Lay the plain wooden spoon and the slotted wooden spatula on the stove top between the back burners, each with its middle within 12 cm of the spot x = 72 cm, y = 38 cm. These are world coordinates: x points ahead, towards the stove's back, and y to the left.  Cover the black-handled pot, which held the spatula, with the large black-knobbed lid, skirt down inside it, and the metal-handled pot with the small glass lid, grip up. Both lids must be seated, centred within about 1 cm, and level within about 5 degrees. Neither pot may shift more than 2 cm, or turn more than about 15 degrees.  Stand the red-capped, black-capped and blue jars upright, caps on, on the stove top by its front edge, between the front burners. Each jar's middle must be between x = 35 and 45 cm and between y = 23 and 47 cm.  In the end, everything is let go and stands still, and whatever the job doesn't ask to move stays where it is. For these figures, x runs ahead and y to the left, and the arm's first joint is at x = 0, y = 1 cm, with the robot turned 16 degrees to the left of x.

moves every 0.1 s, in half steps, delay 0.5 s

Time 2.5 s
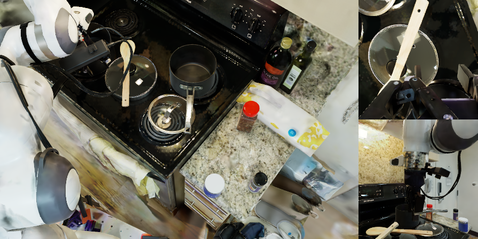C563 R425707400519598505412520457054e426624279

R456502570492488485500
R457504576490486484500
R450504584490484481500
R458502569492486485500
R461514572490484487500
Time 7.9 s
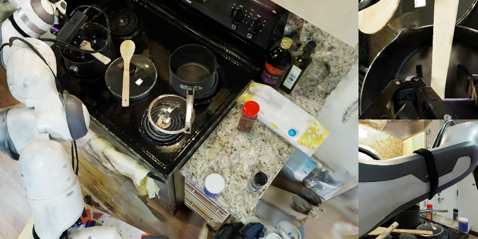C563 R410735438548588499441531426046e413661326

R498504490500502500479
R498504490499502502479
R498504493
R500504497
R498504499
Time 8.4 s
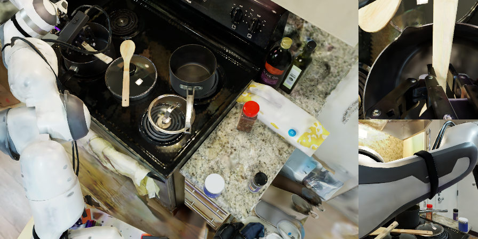C563 R410736439547588501441532426021e414660325

R500504500
R500504500
R500504500
R500504500
R500504500
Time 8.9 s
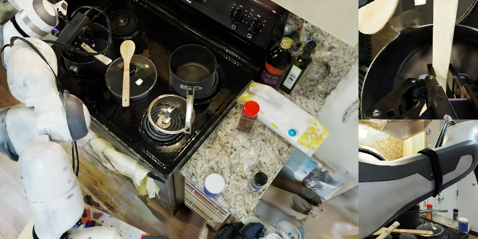C563 R410736438546589501440532427021e414658324

R500504500
R500504500
R500504500
R500504500
R510486498
R519470495
R538444495500492503490
R553420493502482507490
R574398499504470514490
R587384505507460519490
R590392511510458519490
R585410514510458516490
R577428518508460515490
R545452512505470509490
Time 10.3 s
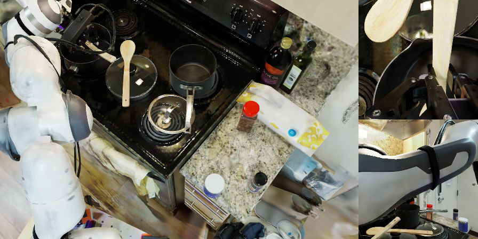C563 R417730439544590503442530425021e418654322

R542464522506470508490
R544470535508468509490
R557470548510464513490
R546472539508472509490
R551478548508472509490
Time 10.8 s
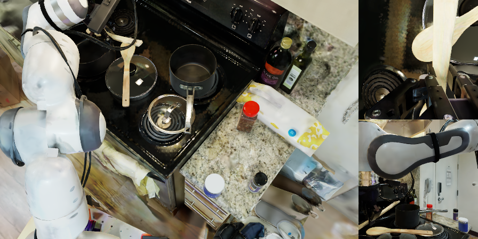C563 R434717442532594513453528416021e428645315

R549484560509470511490
R552490575511466512490
R541490569511472509490
R545500574512472510490
R544508579511468512490
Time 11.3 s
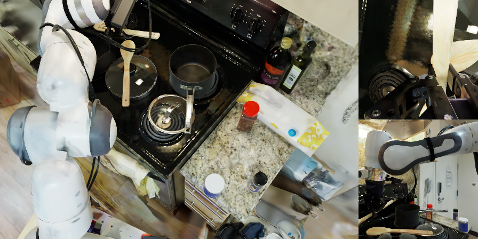C563 R446715447522595520465527410021e435645314

R550514587512464513490
R539506575512472510490
R536520575512472510490
R529532574514470512490
R528544576514466514490
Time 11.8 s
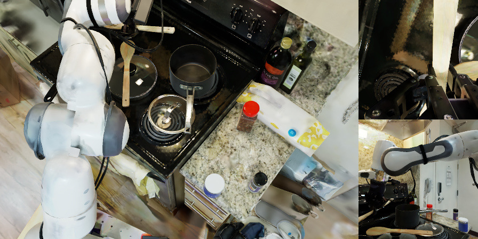C563 R456717454512596525476527407021e441650318

R521560568514464514490
R515570557515464513490
R504568548515466513490
R498544540514474509490
R491530532515476507490
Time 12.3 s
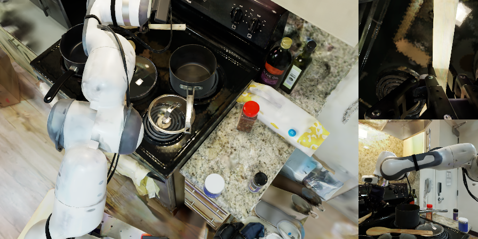C563 R463724461501596528487528405021e447659323

R490518528513478506490
R488516524512480505490
R490514521512482505490
R493510520512484502490
R495506519510488501490
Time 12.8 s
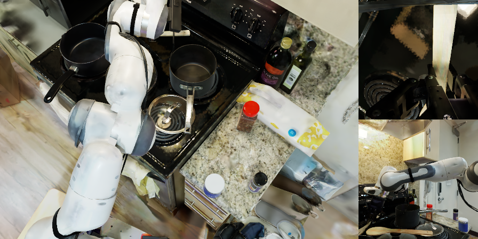C563 R465740466487595530500530405021e453670328

R496504517508490499490
R494504516508492499490
R494504516510492498490
R496506515508492496490
R497504513508492496490
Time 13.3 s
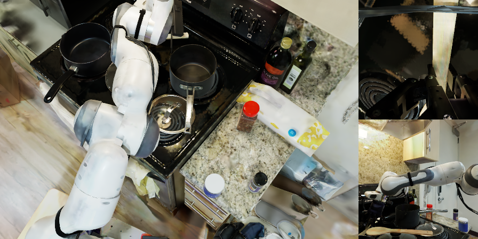C563 R464747467481593531506533406021e455674328

R497496513507494498490
R497492513507494498490
R497488513507494498490
R498486514508494496490
R497486513508494496490
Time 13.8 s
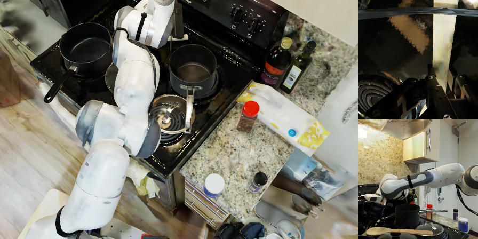C563 R464750467480593531506533406021e456675329

R497490510505494497490
R498492506
R499496502
R499496502
R499496502
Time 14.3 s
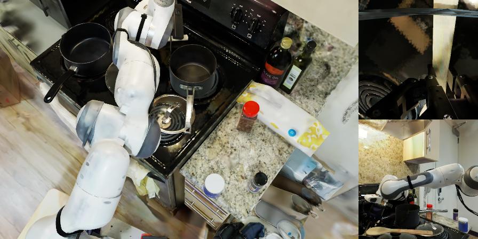C563 R464750468480592533507535406021e456675329

hold
hold
hold
hold
R503498500
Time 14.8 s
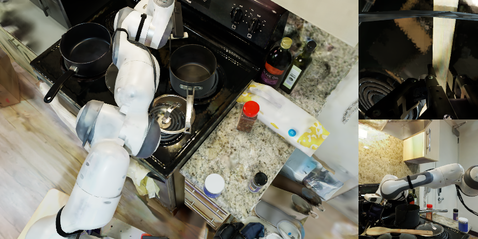C563 R464749468480592534510536407021e456675329

R504498498
hold
hold
hold
hold
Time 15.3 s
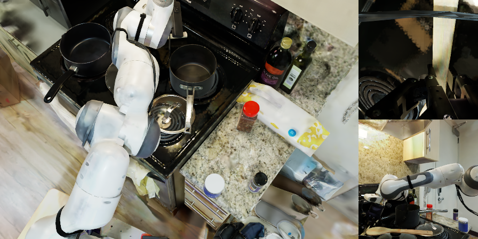C563 R463749469480592534510536407021e456675329

hold
hold
R500506500
R500512500
R500512500499500502521
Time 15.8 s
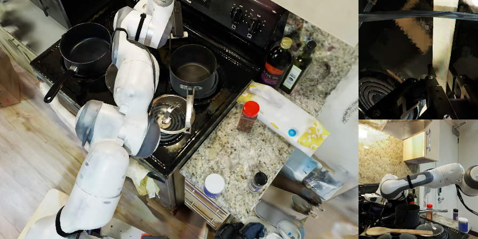C563 R464749469480592534510536407021e456675329

R498510499499500502521
R497510500499500502521
R497510500499500502513
R497510500500500500505
R500510500
R500510500
R500510500
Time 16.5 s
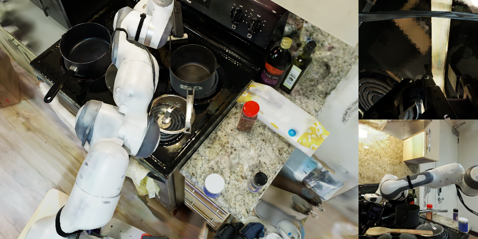C563 R464749468480592534510536407037e456675329

R500508500
R499504502
hold
hold
R502466488
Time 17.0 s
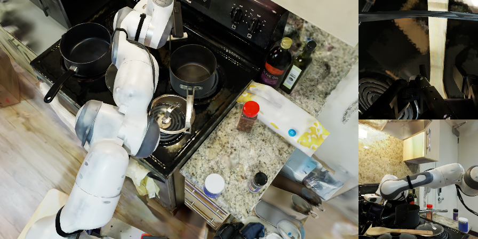C563 R463750468480592534510536407042e456675329

R505432473502502501500
R501414459495518503500
R498408443486532507500
R490414431481542507500
R485428419475548508500
